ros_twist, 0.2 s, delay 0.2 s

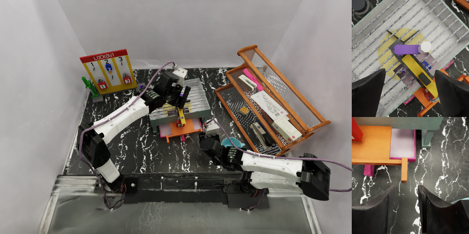R 207 -121 110, 88 19 -44, 22 -97 4, 35. L 355 18 233, 69 -36 -62, -48 -88 -2, 77. Camera -192 2 962, 51 2 -86, 1 -100 -2

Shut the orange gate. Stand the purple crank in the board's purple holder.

right_twist: {linear: {x: -0.009, y: -0.003, z: -0.018}, angular: {x: 0.01, y: 0.02, z: 0.00}}
right_gripper: {position: 0.036}
left_twist: {linear: {x: 0.000, y: 0.000, z: 0.000}, angular: {x: 0.00, y: 0.00, z: 0.00}}
left_gripper: {position: 0.078}
